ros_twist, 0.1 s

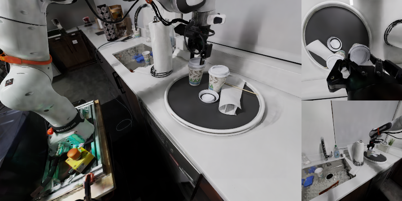R 687 -44 159, -2 0 -100, 4 100 0, 77. Camera 266 -511 477, 20 71 -68, 90 -41 -15

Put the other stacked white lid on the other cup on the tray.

twist: {linear: {x: 0.000, y: -0.002, z: -0.004}, angular: {x: 0.00, y: 0.00, z: 0.00}}
gripper: {position: 0.037}
